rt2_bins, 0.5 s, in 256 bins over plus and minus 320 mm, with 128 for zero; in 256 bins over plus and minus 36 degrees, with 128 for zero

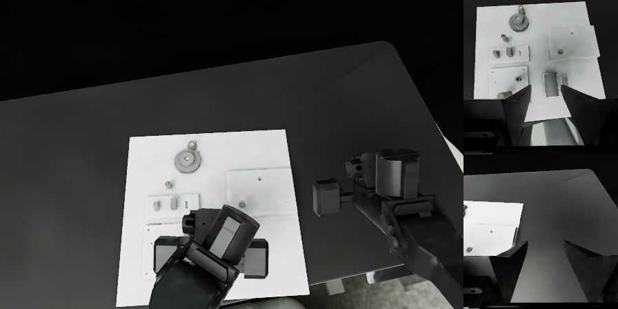R 368 -281 106, 67 -6 -74, -9 -100 0, 61. L 300 7 99, 45 -12 -89, -24 -97 1, 50. Camera 154 7 758, 44 -10 -89, -21 -98 0

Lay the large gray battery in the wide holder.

0 128 128 128 128 128 128 75 120 164 135 119 88 54 77
